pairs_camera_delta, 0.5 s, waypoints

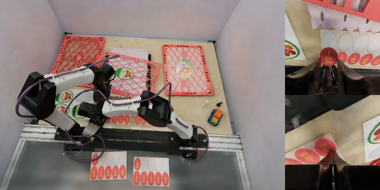R -234 117 893, -29 33 90, -88 -46 -12, 0. L -221 45 880, -4 46 89, 100 5 2, 32. Camera 867, 2 -46 -89

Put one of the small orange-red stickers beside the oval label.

R: position x=+23 y=-11 z=-38 rotation rx=-1.7 ry=+2.3 rz=-3.4 | L: position x=+0 y=-48 z=-18 rotation rx=+0.2 ry=-4.5 rz=-9.6 grip=-7
